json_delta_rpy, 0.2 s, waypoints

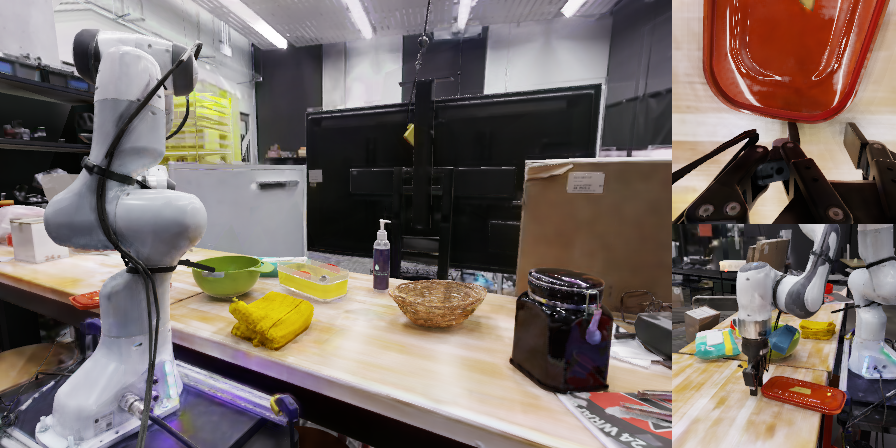R 340 373 18, 1 -1 -100, 3 100 -1, 43. Camera -396 -593 340, 89 43 -14, 43 -90 0

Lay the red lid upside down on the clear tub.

{"arm": {"position": {"x": -2.3, "y": 1.4, "z": -3.1}, "rotation": {"roll": 0.0, "pitch": 0.6, "yaw": 1.1}, "grip": 0.49}}
